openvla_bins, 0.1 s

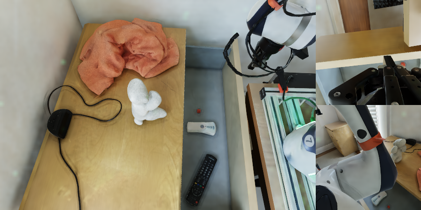R 377 -155 814, -10 45 89, -22 86 -46, 0. Camera 671, 0 -46 -89

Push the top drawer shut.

128 133 138 128 128 128 0
